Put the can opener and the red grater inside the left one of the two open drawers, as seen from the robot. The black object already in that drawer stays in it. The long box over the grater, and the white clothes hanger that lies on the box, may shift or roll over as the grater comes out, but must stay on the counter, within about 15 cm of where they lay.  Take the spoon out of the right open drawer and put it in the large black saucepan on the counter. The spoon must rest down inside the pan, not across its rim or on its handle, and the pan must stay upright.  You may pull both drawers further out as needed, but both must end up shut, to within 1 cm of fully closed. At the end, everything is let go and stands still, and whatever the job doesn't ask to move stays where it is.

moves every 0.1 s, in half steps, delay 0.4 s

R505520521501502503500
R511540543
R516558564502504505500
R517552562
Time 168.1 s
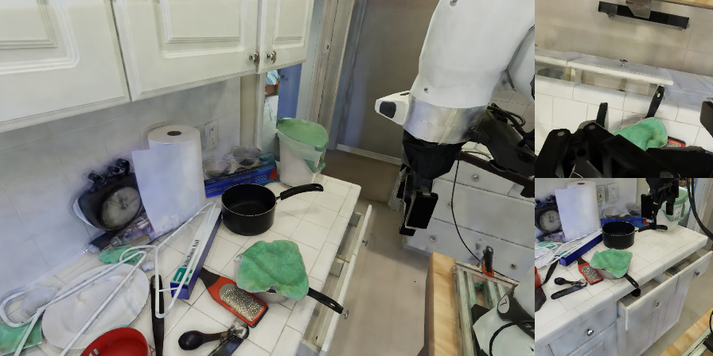C531 R565574339512598512468516407088e671488302

R517554567502502505500
R517554568502500507500
R518560576502500507500
R518550565
R518552565502500505500
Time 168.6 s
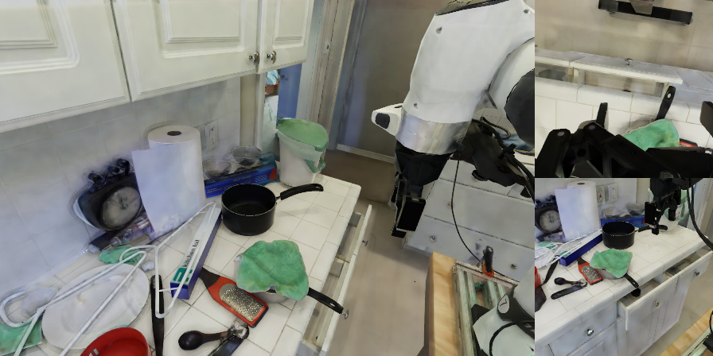C531 R567582346511599512465515408088e670488302

R517554568502502505500
R518560576504502506500
R516550564
R518552565503500503500
R517554567502500505500
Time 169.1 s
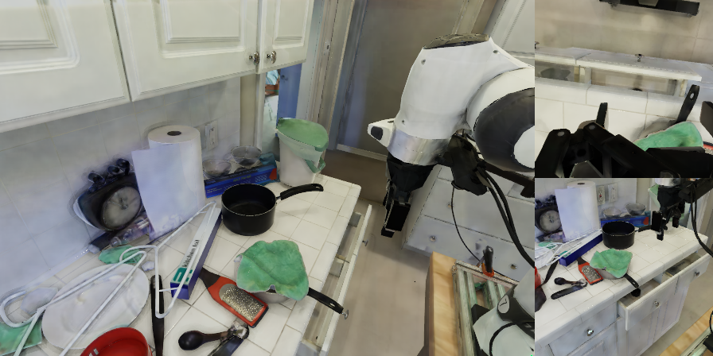C531 R569592357507599512462514409088e668487303

R520562576
R519552563501500503500
R518554565501500503500
R517556568502500505500
R518562576502502505500
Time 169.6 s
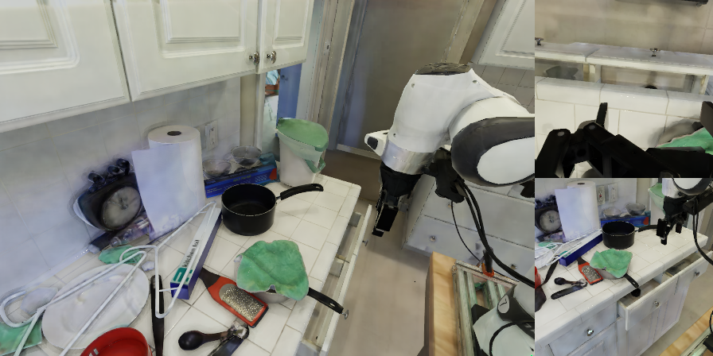C531 R572602368503599513459513410088e661484305

R519554563
R518556565501500503500
R517558568501500503500
R517564577502500505500
R516554564
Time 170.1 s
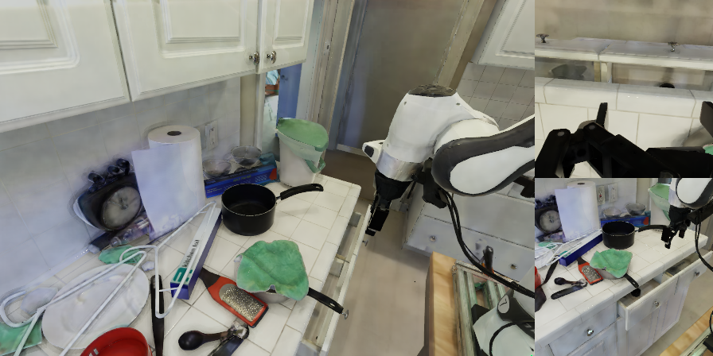C531 R575612379500599514456512411088e652482312

R515558566501500503500
R513560571501500503500
R514564580503502503500
R511554571
R509566566501500503500
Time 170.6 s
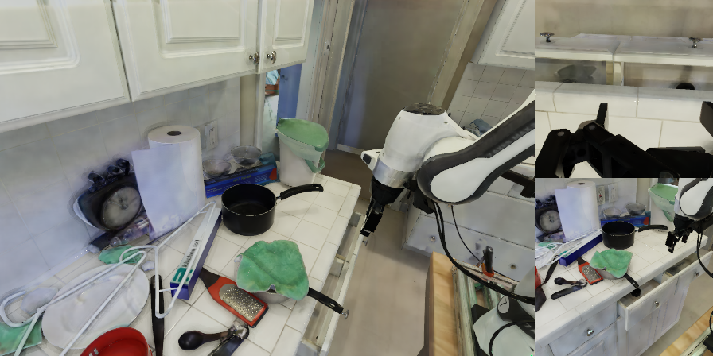C531 R577622388497599514454511412088e642480321

R505574560500498504500
R502586561502498505500
R504574551
R499582542500498504500
R495588535
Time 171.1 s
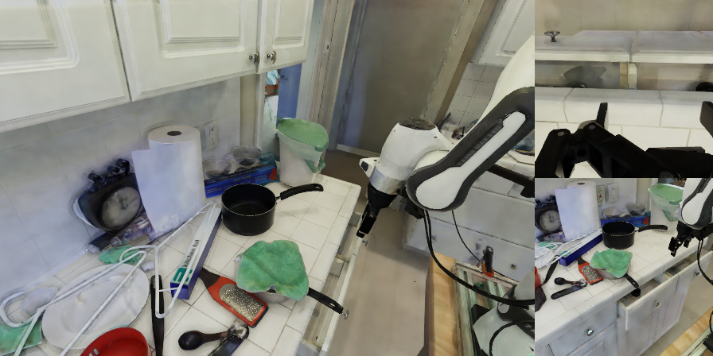C531 R579633398494599515452510413088e630482335

R492596531500498506500
R491582524
R489586524500498506500
R487590523500498506500
R488594521500498506500
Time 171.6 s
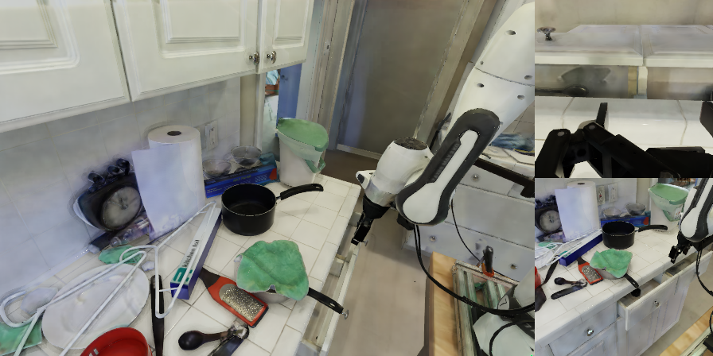C531 R580647403491598516452509413088e618489351

R488602519497498507500
R488606519497498507500
R494594517497498507500
R496582516498498506500
R514554503497498501500
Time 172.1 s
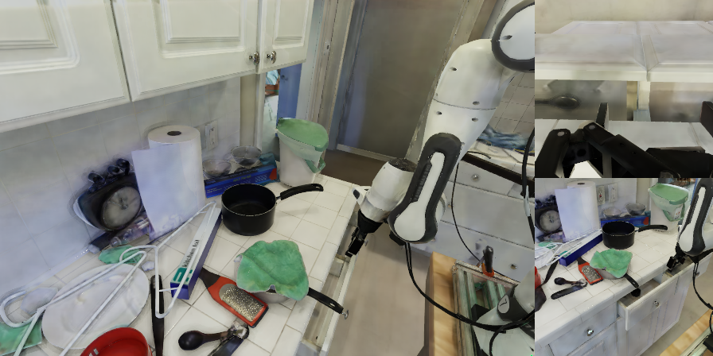C531 R579662404487598514451506413088e609500365

R533530491495496496500
R557514475495496492500
R581508462492498488500
R603506450489498483500
R625506437488498480500
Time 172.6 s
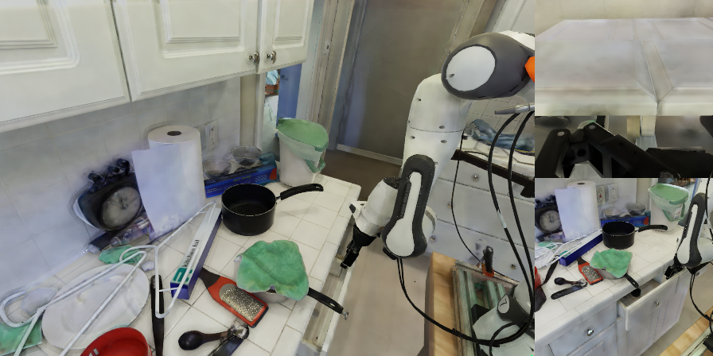C531 R578674405484598513451504413088e605512375

R637504428485498477500
R643502424485500477500
R643500422485500477500
R639496423485500477500
R632494424485498477500
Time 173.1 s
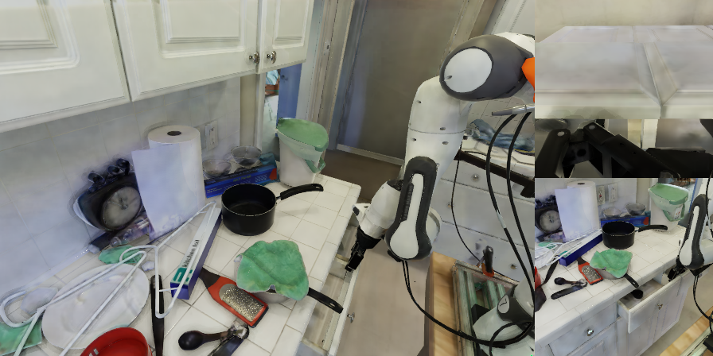C531 R585676402488599511452504413088e605512376

R627492427487498478500
R622490429487498478500
R616488431486500480500
R592486445489500483500
R568486457492500488500
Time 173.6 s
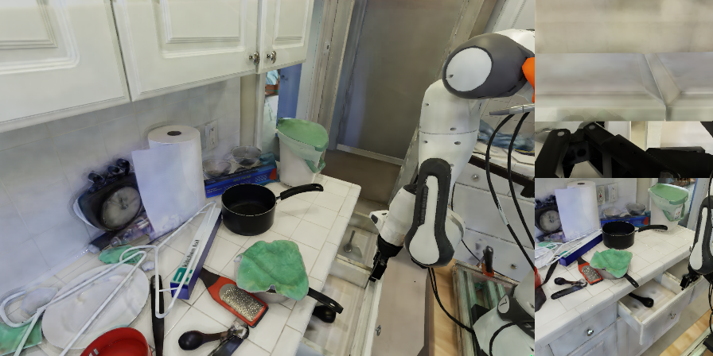C531 R603677393497600506451504413088e607511376

R531478491494514493491
R502470522496528499491
R481462549499542502484
R469460570502550505491
R471462577502554505487
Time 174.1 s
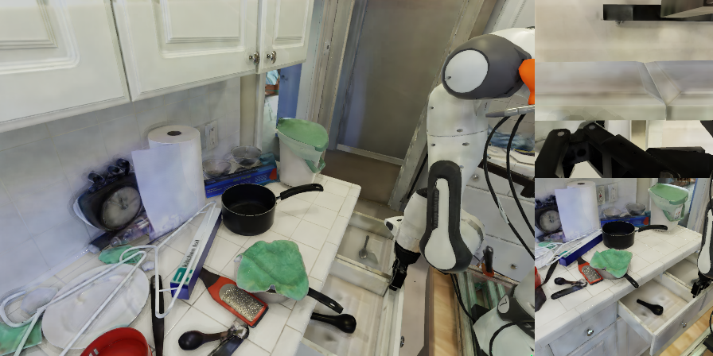C531 R615677386504600502451504413085e608509375

R475470576502556505494
R488478570499558504492
R495484564499558502500
R502490563497556501493
R504492562497556501500
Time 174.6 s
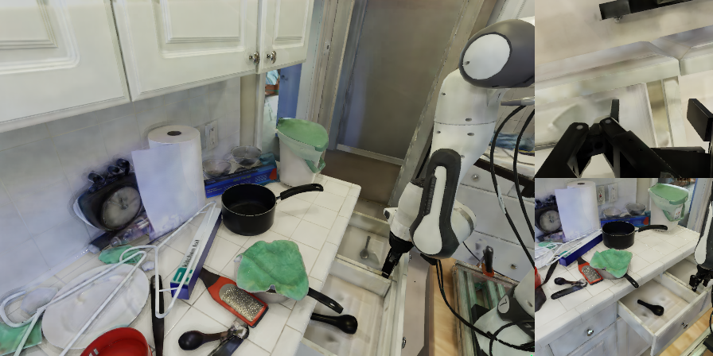C531 R611673396502600502429503429063e614505374

R505494560497556501493
R506496562497556501500
R507500560497556503493
R506502562497558503500
R507506560497558503493
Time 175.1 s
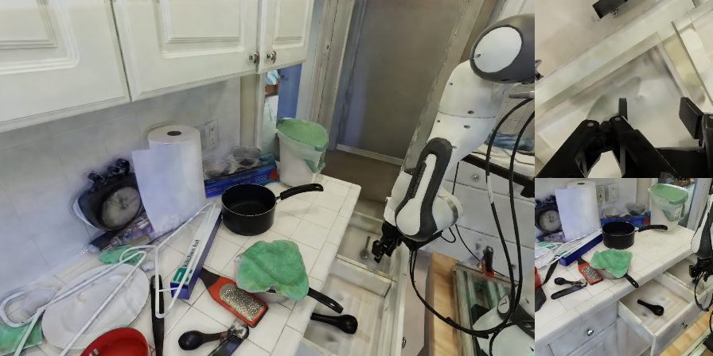C531 R611672408502600502410503457054e619504375

R507508560495558502500
R505510560495556502492
R502510561495556502500
R502514561497556503493
R503518559497556503500
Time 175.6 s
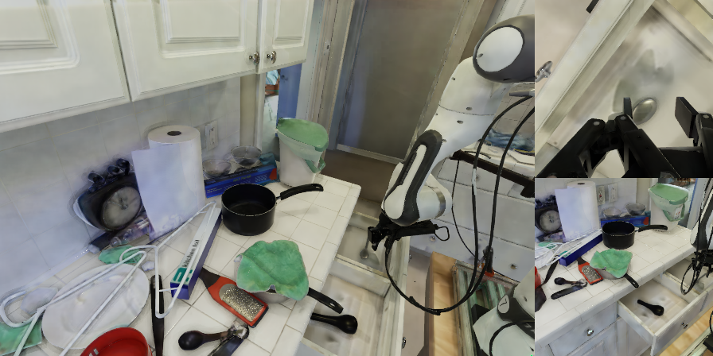C531 R614671419502600502401502489043e621505377

R505528560497556503493
R509536561495556502500
R509546555496548500500
R507550548496538500500
R505550538497528501500
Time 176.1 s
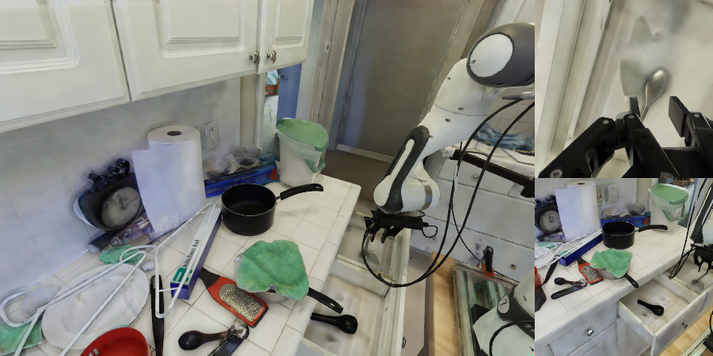C531 R614673429501600502403500522034e622509380

R504546529497522501500
R503538525497518501500
R504530523497514501500
R502524522497514501500
R503520520497512501500
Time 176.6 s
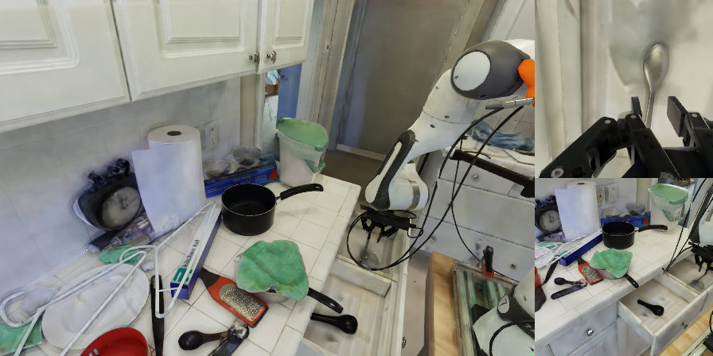C531 R616680436501600501409500542032e620515385

R503520520497512501500
R502518518497512501500
R503514514497510501500
R503510510497508501500
R503506508497506501500
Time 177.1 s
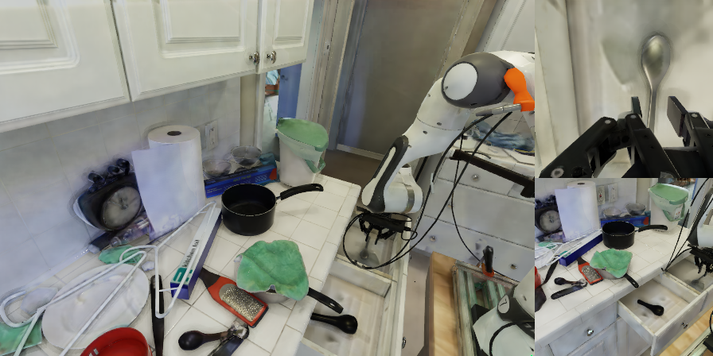C531 R616684439501600501412500547032e620520388

R502502505497506501500
R502502505497506501500
R502500505497506501500
R503502503
R501502503
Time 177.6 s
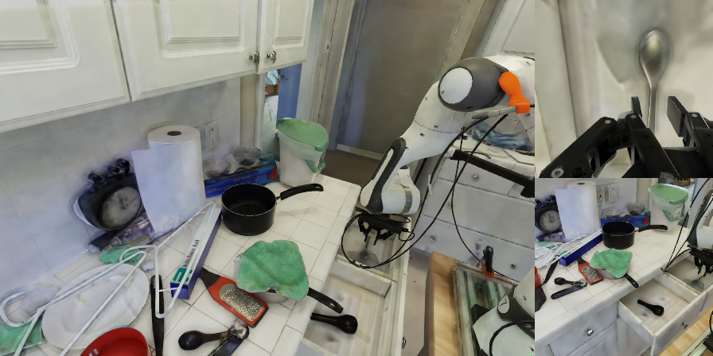C531 R616686440501600501413500549032e620522389

hold
hold
hold
hold
hold
hold
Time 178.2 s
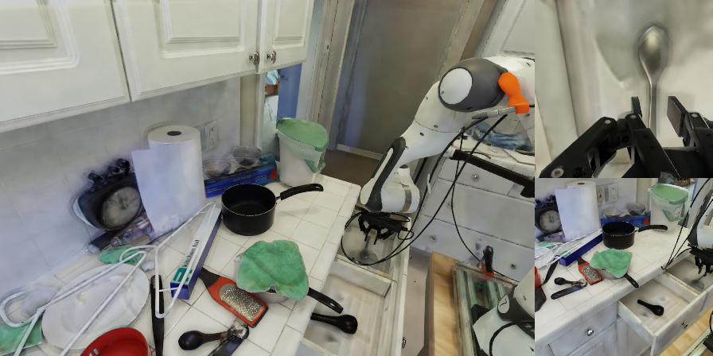C531 R616686441500600500414500551032e620523390

R497514503500496500500
R495528507
R492540510500492500500
R491546512500490500500
R494542510500490500500
R496534509502492501500
R499524508502492501500
R501516509504492501500
R501512509504492501500
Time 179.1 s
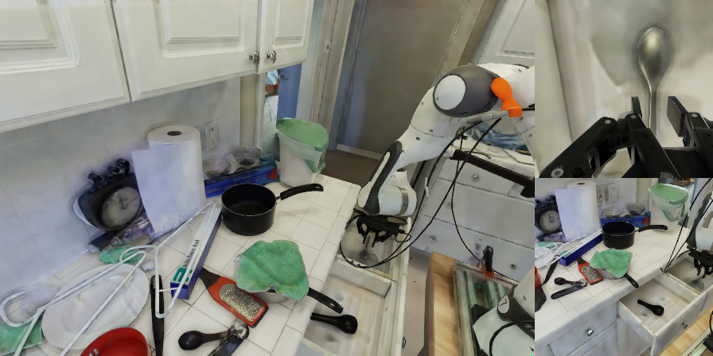C531 R616691441500600499414501551032e620526392

R501510509504492501500
R502510507504492500500
R502510507504492500500
R500512504504492500500
R500514504504492500500
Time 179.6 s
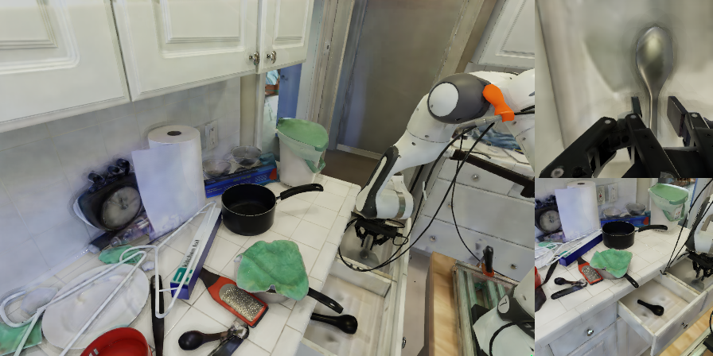C531 R615695441500600498414501551032e619530393

R500516504504492500500
R502518505504492500500
R500518504504492500468
R500518504504492500468
R503520503502492501471
R507520498503492499481
R510520497501492498490
R510520495501492498491
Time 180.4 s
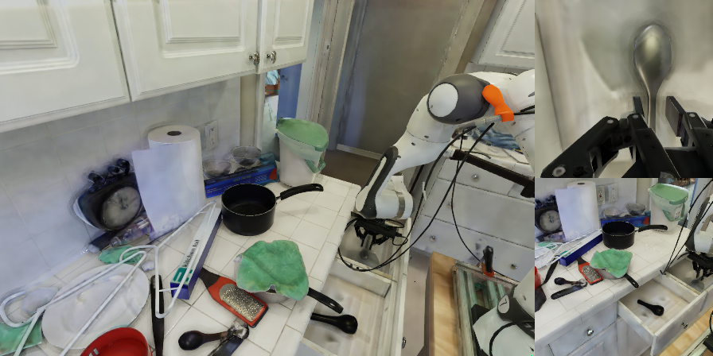C531 R614695442500600499414500550019e619530393

R510520495501492498491
R510520495501492498491
R510520495501492498491
R510520495501492498491
R510520495501492498491
R510520495501492498491
R510490495501492498491
R510460495501492498491
R510414495501492498491
R510370495501492498491
R509334488501492498491
R507316481498492499491
R506356472498492499491
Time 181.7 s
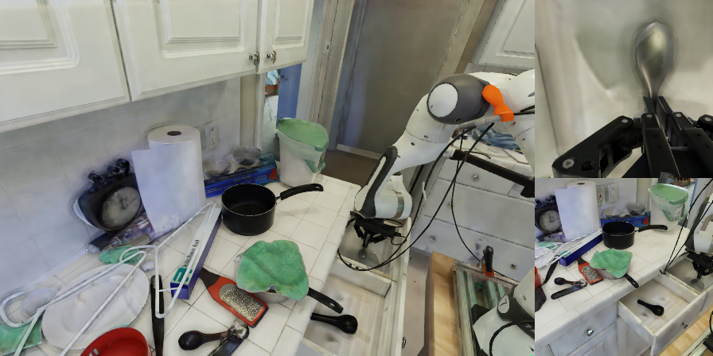C531 R614693444500600500414500550008e619527392

R507360466499492497491
R509360465499492497491
R510394468500492496491
R507426471499494497491
R506458472
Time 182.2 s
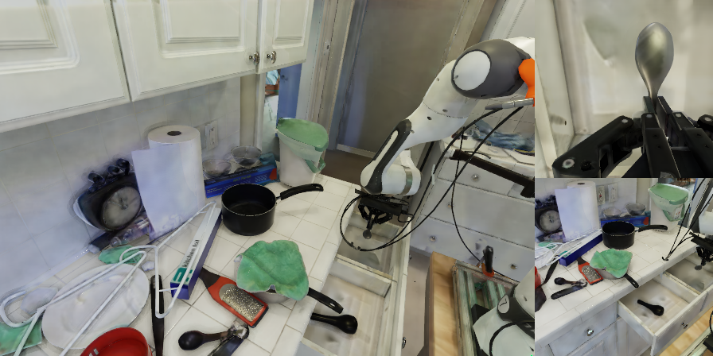C531 R614669446499600500414499550008e621511382

R507482475
R510490480
R509490482
R505488487
R501488492
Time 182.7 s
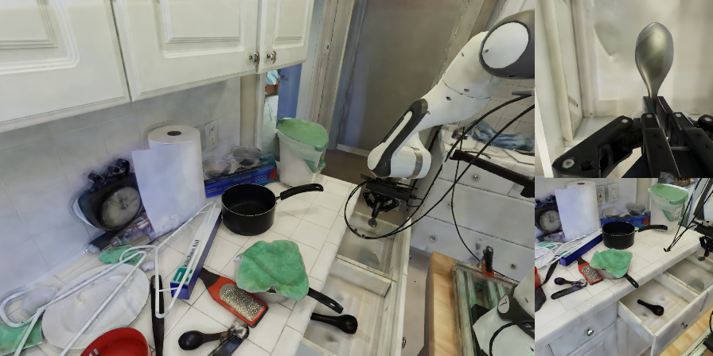C531 R614656445498600499413499549008e622501373

R499490497
R500494500
hold
hold
R501504503
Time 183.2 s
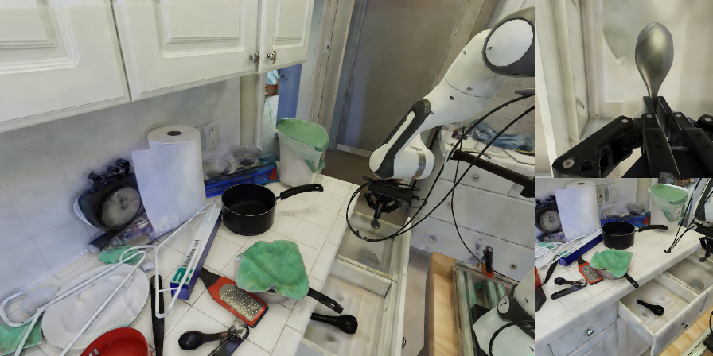C531 R615655442500600499412501547008e622500372

R501504503
R501504503
R501504503
R501504503
R501504503
R501504503
R501504503
R501504503
R501504503
R499504502
R499504502
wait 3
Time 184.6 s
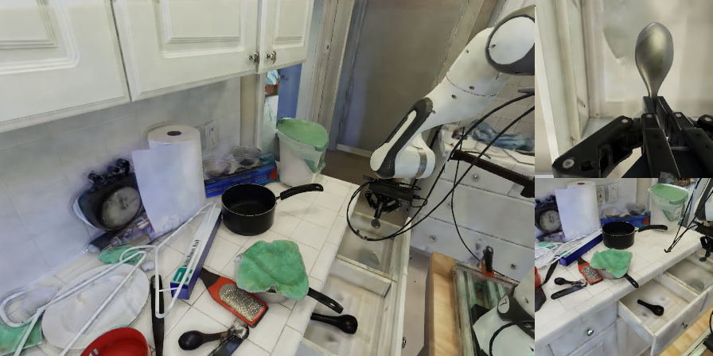C531 R615655442500600499412500547008e622500371

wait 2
R478456500502488501491
R460414499501476503491
R432380493501464503491
R415358482499458504491
R400358475502450505491
R393370467504446506491
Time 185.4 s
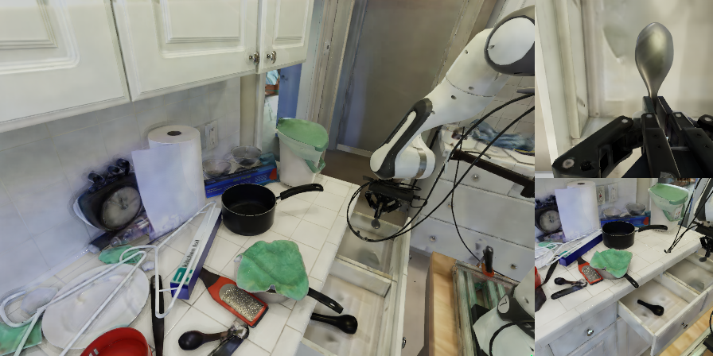C531 R614653443500600501410500544008e622498369

R398398463505450504491
R408424460505456504491
R419440460505460504491
R448460467502470501491
R448462469502470501491
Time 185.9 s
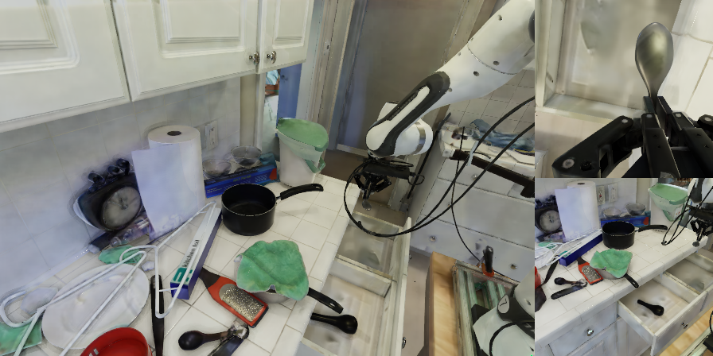C531 R595631443497600504402496519008e624490357

R442462471502468501491
R428456470504464501491
R441462475502470501491
R436462478504470501491
R431464480504468501491
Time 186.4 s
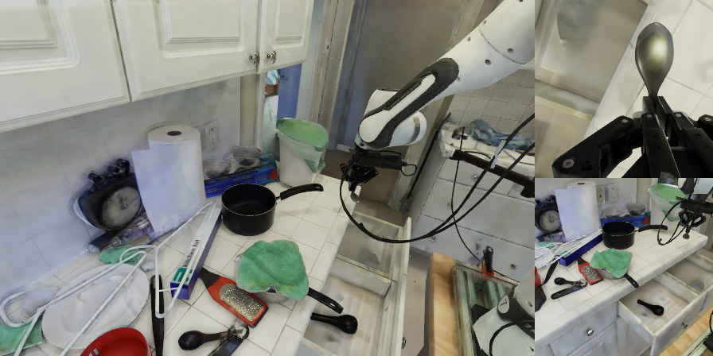C531 R581623440494599508400494500008e624487351

R419464482504464501491
R436470484504470501491
R433472485504470500491
R428476485504468500491
R416476485506464500491
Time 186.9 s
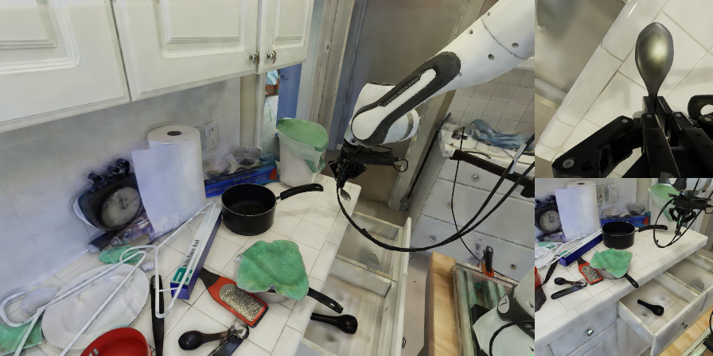C531 R567618437490599510402492483008e623487348

R431482489504470501491
R426488491504470501491
R421494493504468500491
R409496493506466500491
R425500495504472500491
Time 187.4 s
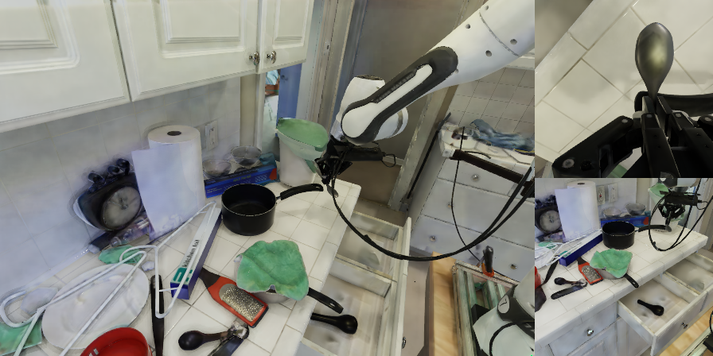C531 R553614434487598513406492467008e620487347

R420502495506470502491
R417502498506468502491
R405500498507464503491
R422500498506472502491
R417500498506470502491
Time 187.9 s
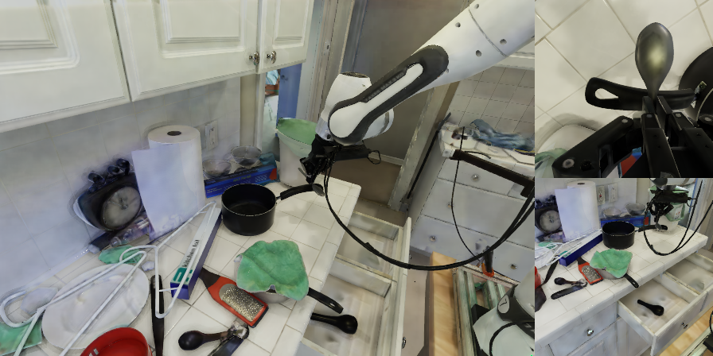C531 R540613432484598513412492452008e617488349

R415500499508468501491
R403500497508464501491
R422500498506472500491
R417502498506472502491
R413504499507470503491
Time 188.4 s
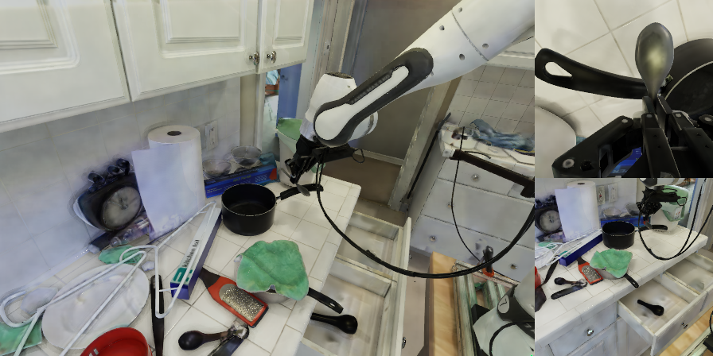C531 R526612431480597514422492438008e612491351

R401504496507466503491
R422504498506474502491
R418508496504482500491
R415512497503488499491
R424510497503492499491
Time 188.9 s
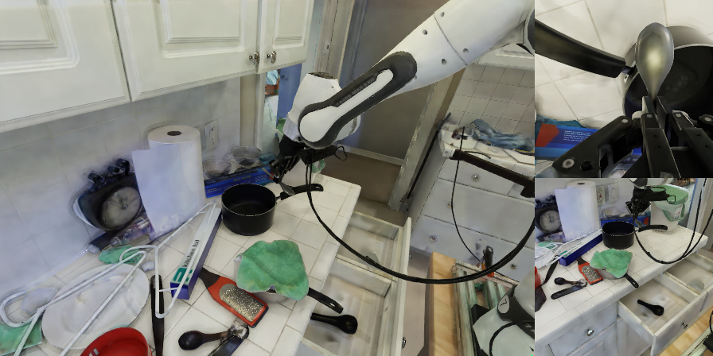C531 R512612429476596514433494426008e607495354

R427532495500496496491
R431552495497498492491
R449546500497500492491
R466564504497500490491
R483576506495500490491
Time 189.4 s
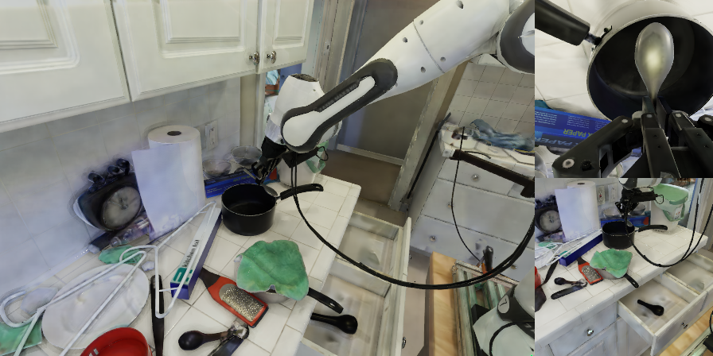C531 R498613427473595514439494421008e601500357

R493564506497500490491
R496572505496500488491
R496570505496500488491
R495562502497500490491
R495558502497500490491
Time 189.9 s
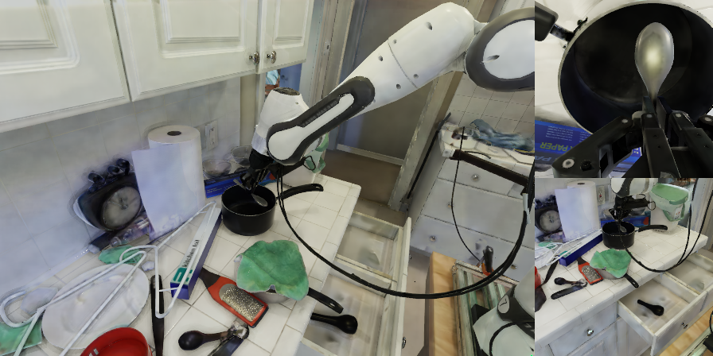C531 R493625426476596512439494421008e594507361

R495552502497500490491
R495544502499500491491
R495538502499500491491
R495524502498500493491
R496518500498500493491
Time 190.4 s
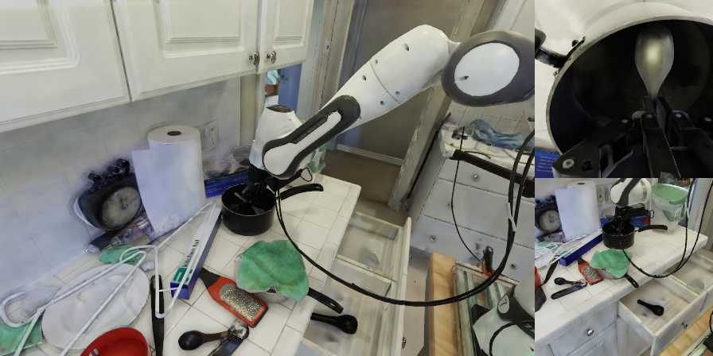C531 R494637426481598509438495421008e590513364

R496516500498500493491
R496518500498500493491
R496520499499500491491
R498522499499500491491
R498518499498500493491
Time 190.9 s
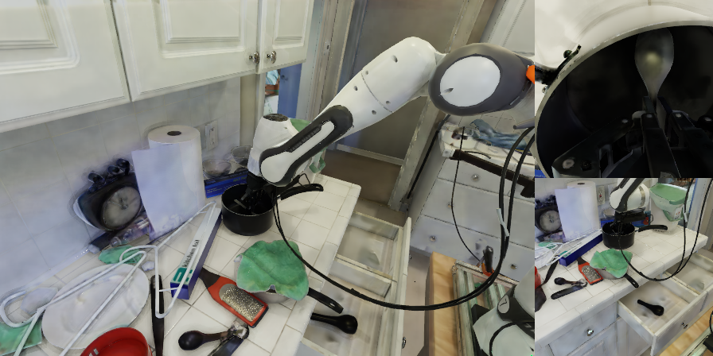C531 R494642427482598508438495421008e587517365

R497512501500500494521
R497506501500500494521
R497502501500500494521
R498500499500500496512
hold
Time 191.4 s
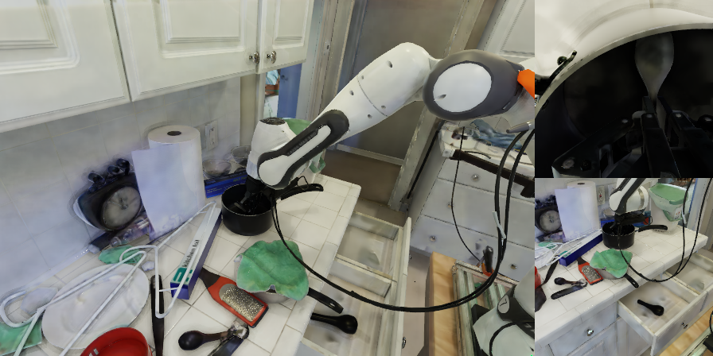C531 R494646426484598507438496422009e586519366

hold
hold
hold
hold
hold
